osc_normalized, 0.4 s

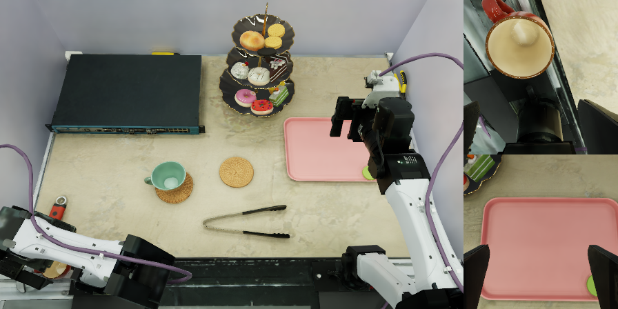R 331 -297 239, 90 -1 -44, -1 -100 0, 87. L 31 408 108, 6 22 -97, 93 -36 -2, 86. Camera -147 16 954, 47 -2 -88, -2 -100 1

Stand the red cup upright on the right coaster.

[0.000, 0.000, 0.000, 0.000, 0.000, 0.000, -0.99, -0.036, 0.049, -0.010, -0.011, -0.007, 0.050, -0.98]
